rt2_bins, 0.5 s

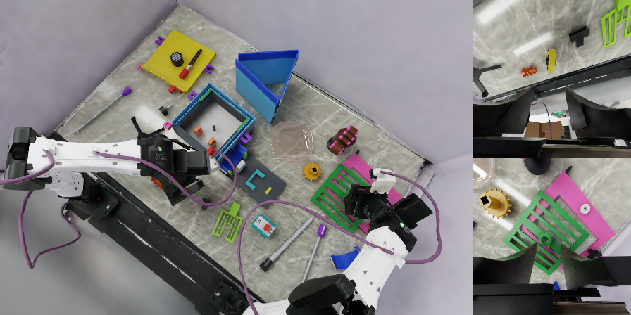R 479 -408 64, 50 36 -79, 57 -82 -2, 55. L 176 61 123, -6 -6 -100, -41 -91 8, 70. Camera 201 -149 883, 20 15 -97, 58 -81 0

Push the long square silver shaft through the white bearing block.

0 128 128 128 128 128 128 90 132 122 128 129 124 116 48
